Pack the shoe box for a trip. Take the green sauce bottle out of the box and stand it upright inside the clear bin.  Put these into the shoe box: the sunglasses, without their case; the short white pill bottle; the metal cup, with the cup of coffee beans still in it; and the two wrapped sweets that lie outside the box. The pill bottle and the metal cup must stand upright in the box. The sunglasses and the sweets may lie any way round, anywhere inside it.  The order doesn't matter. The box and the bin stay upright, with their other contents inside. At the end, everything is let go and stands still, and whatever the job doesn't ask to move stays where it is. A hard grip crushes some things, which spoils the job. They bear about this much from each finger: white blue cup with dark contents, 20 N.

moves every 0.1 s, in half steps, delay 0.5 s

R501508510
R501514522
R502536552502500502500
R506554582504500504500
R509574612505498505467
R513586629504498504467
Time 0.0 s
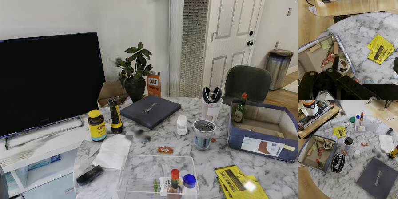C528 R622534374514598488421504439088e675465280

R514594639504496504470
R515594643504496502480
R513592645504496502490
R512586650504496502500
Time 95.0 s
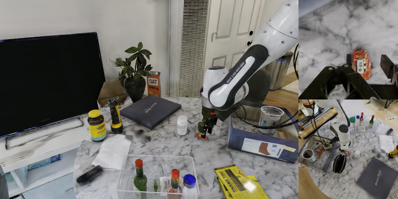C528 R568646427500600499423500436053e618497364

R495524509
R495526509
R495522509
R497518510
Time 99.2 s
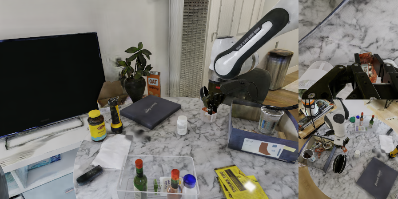C528 R576614434500600502409501459028e627479352

R612510475500600504490
R610516477502600504490
R602522478502594504490
R592528479502590504490
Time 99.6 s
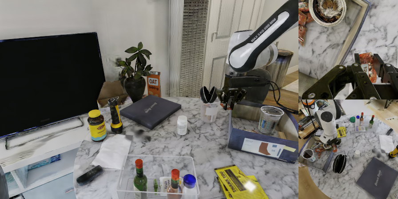C528 R594610433502600500400502504028e632474347

R576540481501578506490
R564552482501568506490
R543570487500548504490
R527582489500534502490
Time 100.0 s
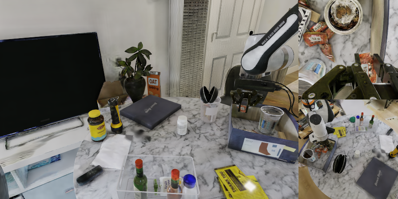C528 R612614433503600500413502549028e635472347

R511590491500522502490
R499594492500516504490
R496588496500512504490
R494582501500508504490
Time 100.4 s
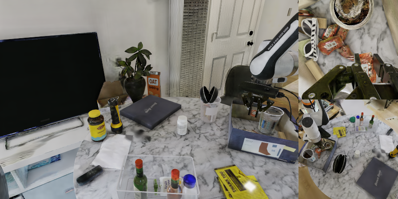C528 R624620431502600500436501577028e636474349

R496562504500506504490
R497546506500506504490
R497524506500506504490
R497506506503504506490
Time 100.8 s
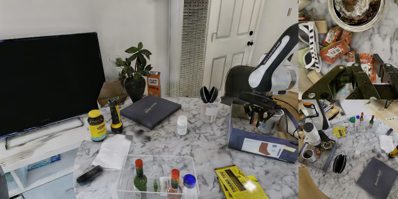C528 R627634430502600499443502582028e633480356

R496496504503504506514
R496492502501504506512
R498492500500504504512
R498492498500504504500
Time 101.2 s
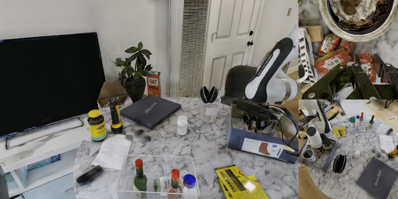C528 R627645429503600499444502583028e631487362

R498492496
R498492496
R500492496
R500492498
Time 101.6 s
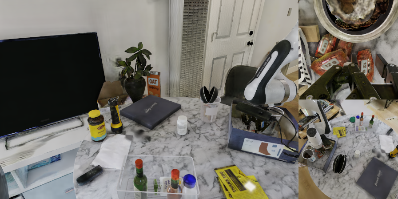C528 R627646430502600500444501583038e631488363

R500494496
R500496496
R501498494
R501498492
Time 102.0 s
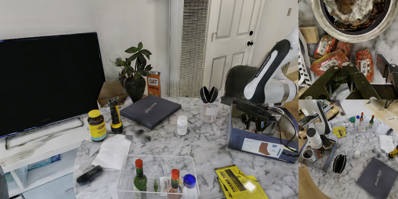C528 R627646430501600500445501584040e632488364

R501500494
R502500496
hold
hold
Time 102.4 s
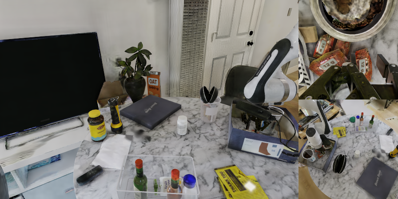C528 R626645431501600500445500584040e632488363

hold
hold
R500488502
R500476502500502500500
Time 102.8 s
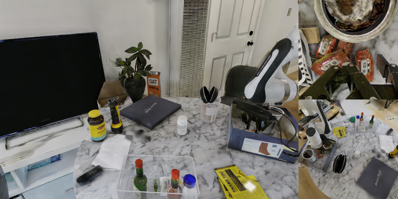C528 R627645430501600500445500584040e632487363

R500440500500506500500
R502410498498510500500
R495376495498514500500
R485352492496518498500
R461354491496522498500
R441364491496524496500
R411394494496526496535
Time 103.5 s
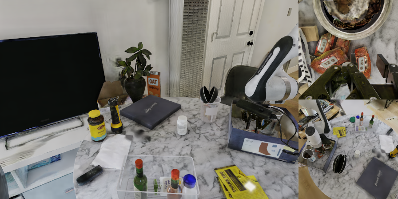C528 R626641431500600501446499584040e633485361

R389420501495528495535
R375444513495530495532
R368458524497530492522
R367466532497530490512
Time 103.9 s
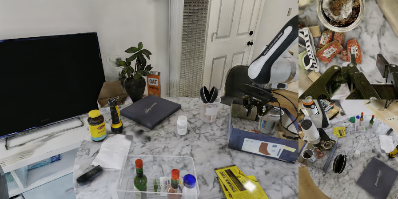C528 R623622433498600501452498588040e634475350

R366470538497530490500
R364476542497530490500
R362478544497532488500
R361480547497532488500
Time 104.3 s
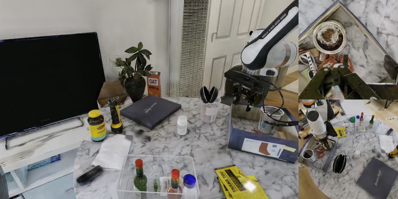C528 R605608431496600501463498593067e633470342

R359482547499532488500
R357484547499530490500
R355486547499530490500
R366506546499530490500
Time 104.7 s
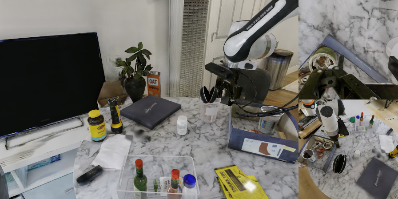C528 R583600433496600500475499597075e627472341

R378524543499530490500
R404562538499530490500
R423592533499528492500
R451618526499524492500
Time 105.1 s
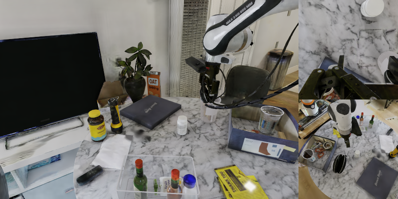C528 R561595437496600500488500599075e619478344

R468632522499522492500
R479612523501518494500
R482588522502514496500
R482552520502512498500
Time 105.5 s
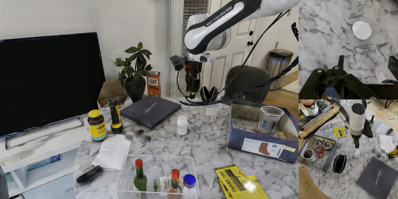C528 R545596440497600500500500600075e610486347

R484526518504510500500
R486512518504508500500
R488510516504506500500
R489510513502506500500
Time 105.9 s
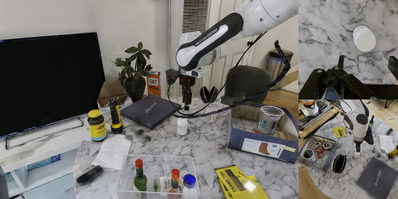C528 R541612441500600498508502600075e604496352

R491512513502506498500
R493514511502506498500
R495514509
R499510506
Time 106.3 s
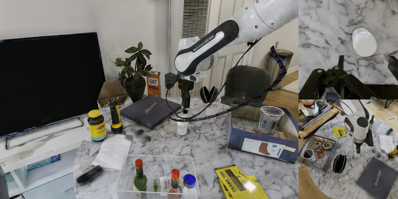C528 R541615441500600499509501600075e603499353

R500504504
hold
R504494500
R504494498
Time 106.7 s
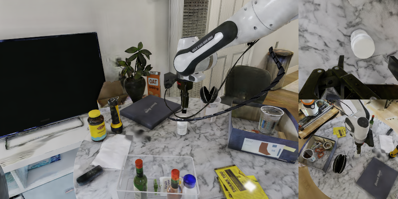C528 R539616442500600499512501599075e602500353

R504496496
R503498494
R503498494
R503498494
